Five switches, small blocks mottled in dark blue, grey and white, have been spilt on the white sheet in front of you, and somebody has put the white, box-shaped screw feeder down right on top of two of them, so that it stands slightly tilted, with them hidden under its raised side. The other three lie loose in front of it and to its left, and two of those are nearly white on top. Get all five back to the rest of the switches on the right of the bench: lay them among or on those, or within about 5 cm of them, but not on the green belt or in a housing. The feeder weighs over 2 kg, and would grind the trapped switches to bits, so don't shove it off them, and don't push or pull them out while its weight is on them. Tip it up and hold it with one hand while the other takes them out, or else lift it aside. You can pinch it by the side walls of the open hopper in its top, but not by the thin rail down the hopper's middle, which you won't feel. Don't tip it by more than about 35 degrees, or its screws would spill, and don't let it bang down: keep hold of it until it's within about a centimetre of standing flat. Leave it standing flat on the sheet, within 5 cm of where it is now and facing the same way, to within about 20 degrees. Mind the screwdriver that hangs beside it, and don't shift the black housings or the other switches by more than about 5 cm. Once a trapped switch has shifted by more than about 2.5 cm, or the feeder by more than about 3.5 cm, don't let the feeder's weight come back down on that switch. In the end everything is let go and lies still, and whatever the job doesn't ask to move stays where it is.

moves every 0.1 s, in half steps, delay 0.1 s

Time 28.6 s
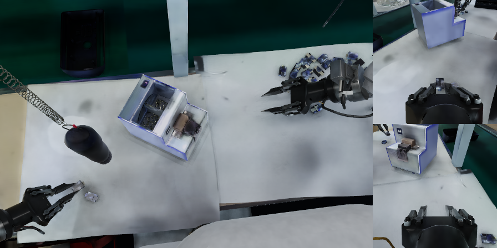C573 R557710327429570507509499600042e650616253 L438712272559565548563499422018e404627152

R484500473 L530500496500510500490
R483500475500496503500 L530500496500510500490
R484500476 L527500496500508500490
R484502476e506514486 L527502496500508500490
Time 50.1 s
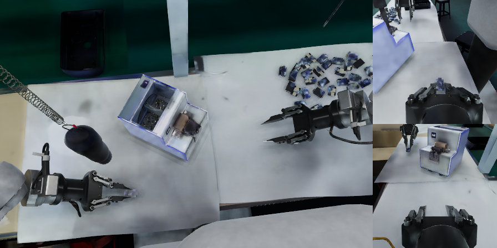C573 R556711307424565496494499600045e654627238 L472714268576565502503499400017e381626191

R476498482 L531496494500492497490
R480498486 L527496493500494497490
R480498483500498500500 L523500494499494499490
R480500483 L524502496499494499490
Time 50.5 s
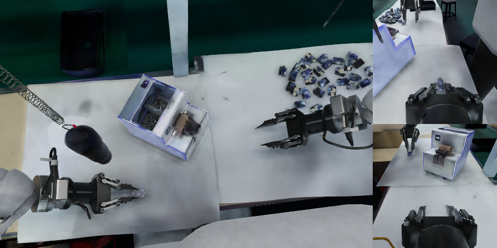C573 R552710304424565496493499600045e654627238 L477714269576565506508500400017e381626190

R482500482 L523502494499494499490
R483500483 L521502493499496499490
R484500487500498500500 L520502494499496499490
R487500487 L517502494
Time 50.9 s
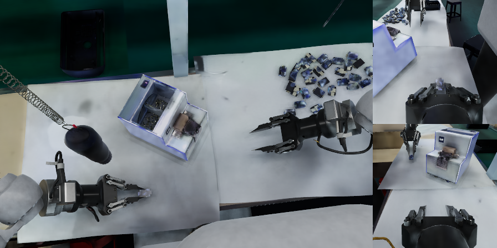C573 R548710301424565495493499600045e654628237 L481715269576565510514500401017e381626191

R490500490 L514500494499498499490
R490500490 L511500494
R490500490 L510502493
R490500490 L508504494
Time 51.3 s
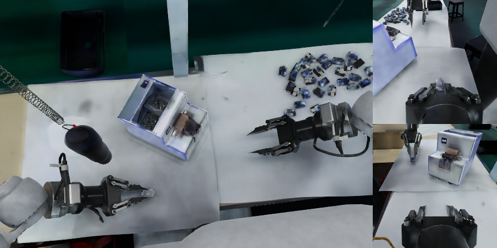C573 R546710299424565495492499600045e654627237 L483716269576565511515500401017e381626191

R492500491 L507504496500498500490
R493500493 L507504496
R493502493 L507504493
R493502493 L506504494
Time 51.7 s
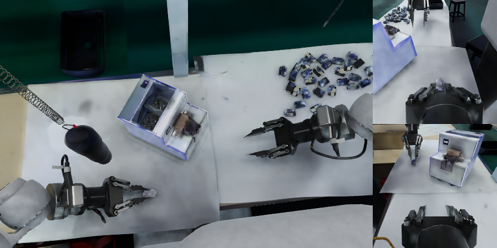C573 R544709298424565495492499600045e654628237 L483717269575565512516500401017e381626192

R492500491 L507504496
R492500491500498500500 L508504497
R492500491 L506504497499500499490
R493500493 L506502497
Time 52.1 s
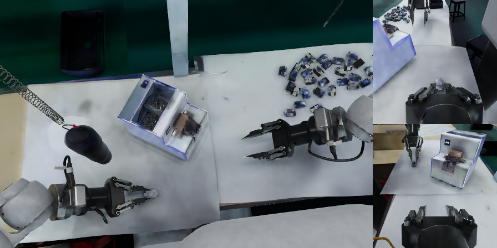C573 R543710297424565494492499600045e654627237 L484718269575565512516500401017e381626193

R492500491 L506502497499498499490
R493500493 L507502496
R496500496 L506502494499500499514
L506502494499500499514
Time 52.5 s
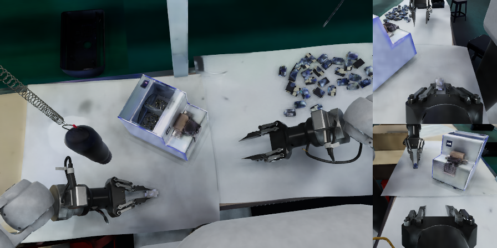C573 R541709296424564494491499600045e654627238 L484719269575565513517500402018e380626194

L504500496499500499511
L503498497
L503498497
L503498497
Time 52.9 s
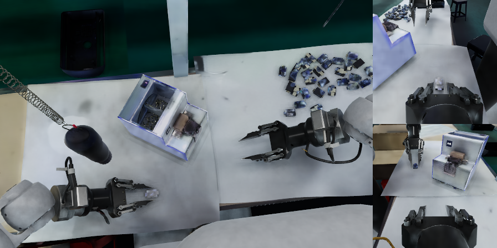C573 R541709295424564494491499600045e654627238 L485719269575565513518499402029e380626194

L503498497
L503498497
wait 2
R496502496 L497494497
R492502491 L492488497
R486500486 L484480504
R482500484500498500500 L483476508
R480500483 L482474510501500501500
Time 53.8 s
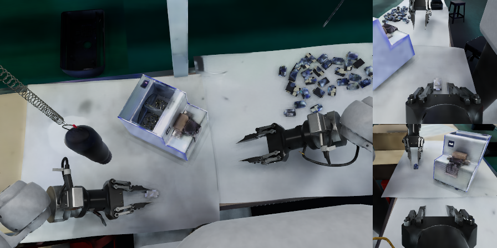C573 R539710293424565494491499600045e654627238 L483716267576564512517498401029e381626190

R486500486 L486482508
R486500486 L484484513503500500508
R483500486 L482480513501502499508
R480500483 L479478518501502499506
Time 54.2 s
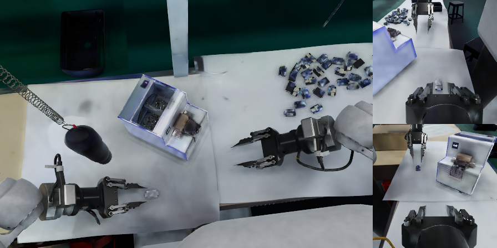C573 R536710291424565494491499600045e653626239 L481713268576564511515498401033e382626187

R479500482 L479478521
R486500486500498500500 L483484517
R486498486 L484486518503502500500
R483500486 L482484521
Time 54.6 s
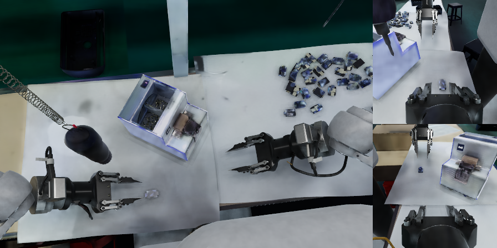C573 R532710288424565493490499600045e653625241 L478709270577563510514498401037e382627187

R482500482 L480482525503504500500
R482500482 L482482524501506499500
R483500486499498501500 L483484523
R484500484 L483484523501504501500
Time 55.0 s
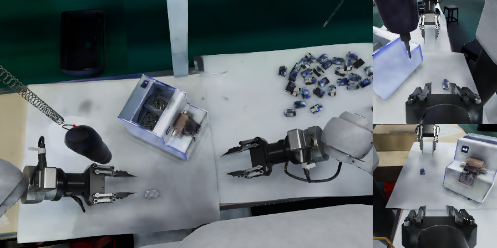C573 R529710285424565493490499599045e653624243 L475706274578562507510498401037e381627190

R483500486 L483482523501506501500
R480498483 L482482527503506500500
R482498482 L480482525503504500500
R483500483499498499500 L484484521501504501500
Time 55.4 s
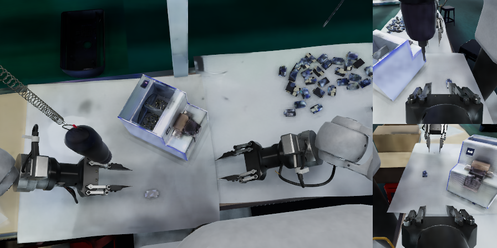C573 R526710282424565493489499599045e652623246 L472702277578562504506498400037e380627194

R484500484 L486482523501506501500
R483500486 L484482524500506500500
R482500484 L483480525503506500500
R482500482 L483480525503506500500
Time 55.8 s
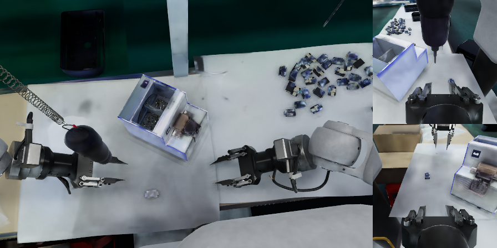C573 R522711280425565492489499599045e651621250 L470699280579562500501498400037e379626198

R483500483 L486482523501506501500
R483500486 L483484523501506501500
R483500486500498500500 L484482524501506501500
R480498486 L483480525501506501500
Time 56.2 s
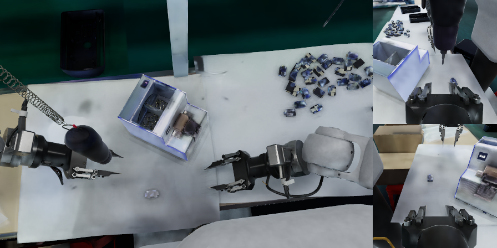C573 R519711277425565492489499599045e650619254 L467695284578562496496498400037e379625203

R480498486 L484480524503508500500
R482498487 L486482523503506500500
R482498490 L486482523501506501500
R477498491 L487480524501508501500
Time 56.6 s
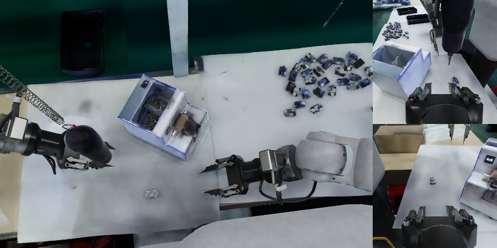C573 R515711274425565491488499599045e648617260 L464692287578562491490498400037e378624209

R476500493 L487478527501508501500
R476500490500498500500 L487478527501508501500
R483498494 L490484521
R480498494 L497484520503506506500
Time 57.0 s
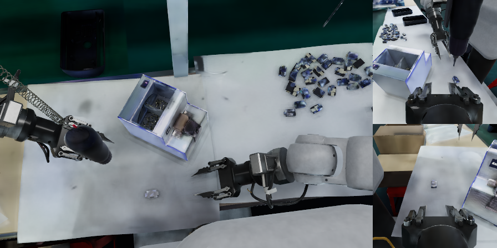C573 R510711272425565491487499599045e644616268 L462688292577563487484498401037e378622217

R476500496 L503478520503510508500
R473500493 L506474525504510507500
R473500493499498501500 L503478523504508507500
R475500494 L508480520504510510500
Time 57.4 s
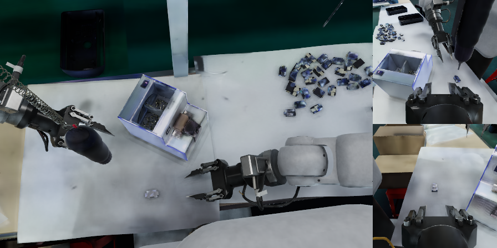C573 R506711271425565491487500599045e640615274 L463685294573566482478499403037e379620223

R475498497 L516482521503510511500e508468542
R473498499 L518482521503510511500e511464542
R475500497 L516484518506510511500
R480500497 L511486514506506508500
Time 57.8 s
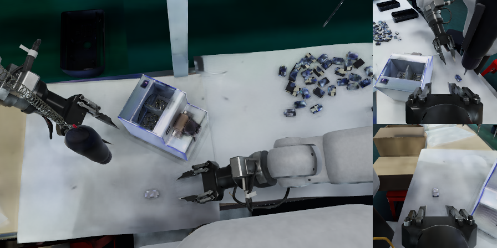C573 R500711270425565490487500599045e634615282 L467681298566572478469499405037e381615232

R483500497 L514490511503506508500
R482500499 L518494513503508508500
R479498499 L520494514504508507500
R482498499501498501500 L516494513504504507500e513466524
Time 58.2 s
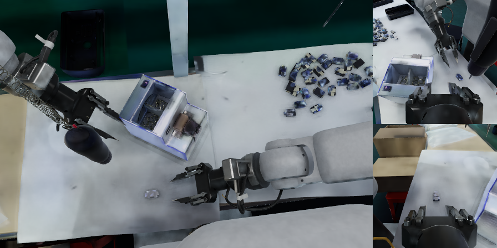C573 R497712269425565490487500599045e631616286 L470680300561576476465499406037e382611237

R483500500 L514496514504504507500e516462521
R484500501 L511496509503506506500
R490498501 L508498506
R490498501 L507498507503502503500
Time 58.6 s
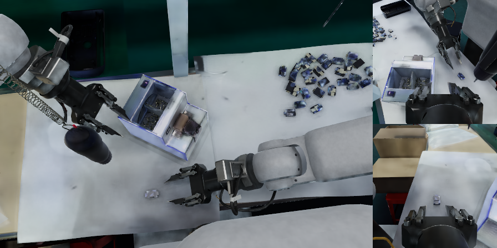C573 R494712268424565490486499599045e628617290 L473679301557578475462499408037e385606242

R490500501 L508500509
R490500501 L511500509503502503500e513472513
R490500501 L510500507e514468514
R490498501 L507500507501502504500
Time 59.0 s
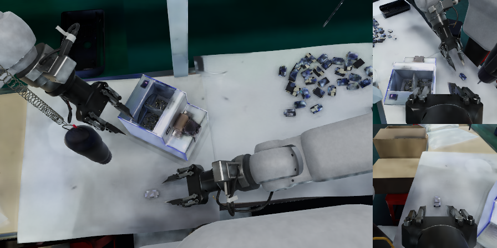C573 R492712268424565490486499599045e626617292 L475679302555580475460499408037e387603244

R490498501 L507502507
R492500503 L510500507503502503500
R492500503 L508500506
R492500503 L508500506503502503500e514476511
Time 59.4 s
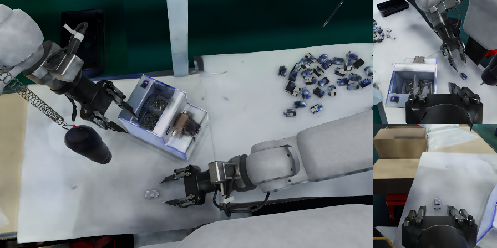C573 R490712268424565489486499599045e624618293 L476680303554581475459499409037e388600246

R490498501 L508500506e516472513
R492500500 L508500506501502504500
R492500500e497510503 L508502506
R492500503 L508500509503502503500
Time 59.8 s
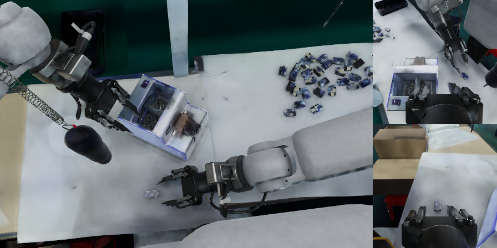C573 R489712267424565489486499599045e623618295 L478680303552582475457499410037e390597248

R493498504 L504498507
R497498503 L501498504
L500498506e507486501
L500498506e507486501
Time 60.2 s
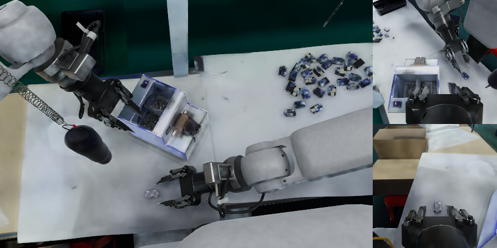C573 R488712267424565490486499599045e622619295 L479680304551582475457499410037e391596249

hold
hold
hold
R496504501 L504510499
R493510501 L508520497
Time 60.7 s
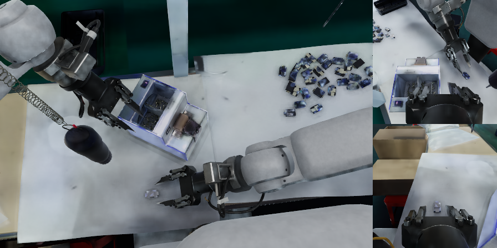C573 R488712268424565490486499599045e622619295 L479680305551583476457500410037e392595249

R492512500 L509524492
R493510501 L509522492
R493508501 L507520493e510490510
R493508501 L507518493e510488510
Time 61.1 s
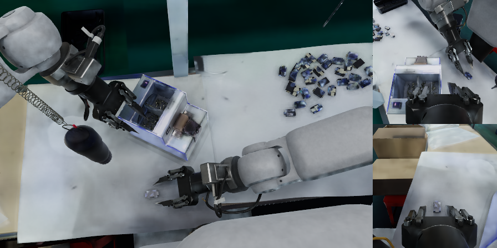C573 R486714268425565490486499599045e620621297 L481684304551583476457500410037e392595250

R494506500 L504514493
R494506500 L506512494
R494506500 L506512494
R496506501 L504512496
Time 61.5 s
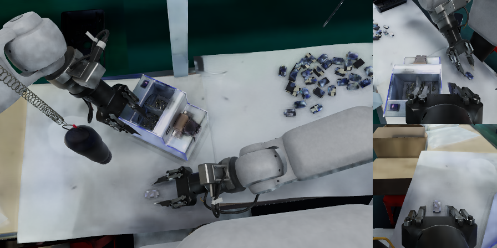C573 R486716268425565490486499599045e619622298 L482687304551583476457500410037e393594251

R496504501 L504512496
R496504501 L504512496
R494504500 L504512493
R494504500 L503512494e507490507
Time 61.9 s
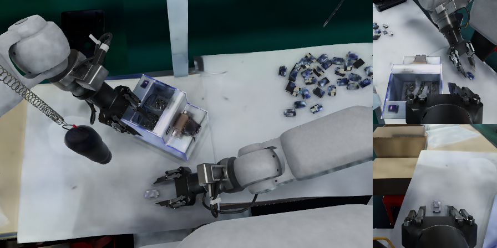C573 R485717268425565490486499599045e618623299 L482689304551583476457500410037e393594252

R494504500 L503512494e508490509
R496504501 L504508496
R496504501 L504508496
R496504501 L506510494
